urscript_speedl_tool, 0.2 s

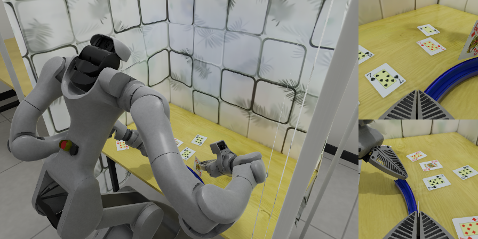R 97 820 854, -43 62 66, 83 -1 55, 1. L -37 884 976, 79 61 10, 13 0 -99, 0. Camera 945, 0 56 83, 100 0 0

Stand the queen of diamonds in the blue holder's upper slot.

speedl(in_tool([-0.012, -0.004, 0.008, 0.00, 0.00, 0.00]), a=5) # right
rq_move(255) # right
speedl(in_tool([-0.019, -0.002, 0.000, 0.00, 0.00, 0.00]), a=5) # left
rq_move(255) # left
